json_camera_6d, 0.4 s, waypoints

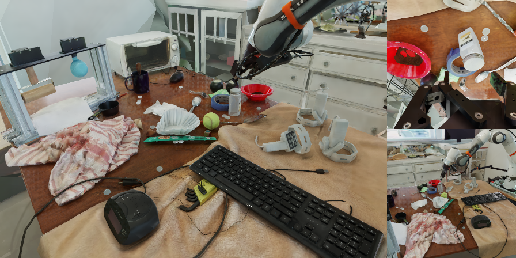R 189 -192 988, -20 57 79, -86 28 -43, 71. Camera 509, -3 -85 -52
{"arm": {"position": [0.189, -0.192, 0.988], "rotation": [0.468, 0.769, -0.436, -0.860, 0.282, -0.426], "gripper": 0.071}}

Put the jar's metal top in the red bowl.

{"arm": {"position": [0.169, -0.158, 1.014], "rotation": [0.458, 0.775, -0.436, -0.866, 0.280, -0.414], "gripper": 0.070}}
